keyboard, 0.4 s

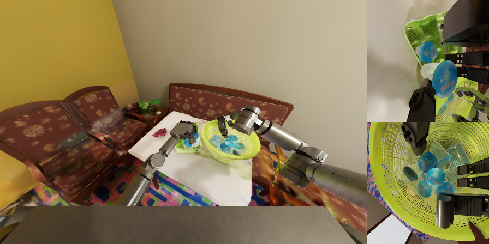R 297 501 497, 10 85 -52, -45 -43 -78, 88, tips -59 -44 148, -86 -145 146, -62 -164 144, -6 -90 64. L 65 499 451, 46 88 -11, 7 9 99, 38, tips -56 86 125, -68 142 127, -36 146 125, -11 105 32. Base. Camera 664, 0 63 78, 100 -1 0

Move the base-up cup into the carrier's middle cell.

R> z2 L> d2 r1 w6 q2 l1 x1
